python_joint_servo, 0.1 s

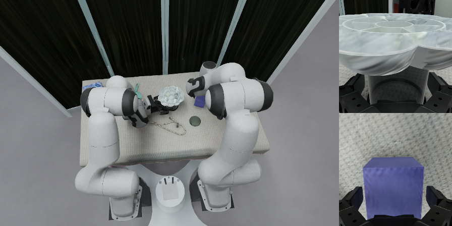R joints -2 22 1 -130 0 150 -23, 532 -257 60, -2 1 -100, -39 -92 0, 85. L joints -9 41 -1 -124 -115 109 121, 528 -45 44, 30 -93 -21, -95 -31 2, 85. Camera -130 -4 1166, 46 -2 -89, -8 -100 -2
right.servo_j([-0.034, 0.379, 0.014, -2.264, -0.003, 2.618, -0.401])
right.gripper.move(0.085)
left.servo_j([-0.165, 0.724, -0.026, -2.166, -2.003, 1.910, 2.116])
left.gripper.move(0.085)

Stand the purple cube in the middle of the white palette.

right.servo_j([-0.030, 0.408, 0.012, -2.265, -0.006, 2.671, -0.395])
left.servo_j([-0.120, 0.654, 0.008, -2.248, -1.935, 1.876, 2.109])
